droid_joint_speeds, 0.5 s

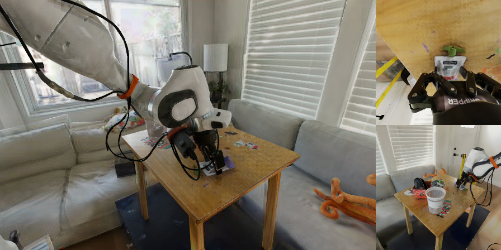R joints -2 -1 -9 -133 -6 148 18, 562 -108 12, 25 -10 -96, 38 93 0, 71. Camera 133 -437 385, 64 67 -38, 72 -70 -3

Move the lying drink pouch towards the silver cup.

[0.05, -0.13, 0.08, 0.06, -0.05, -0.21, 0.14, 0.65]
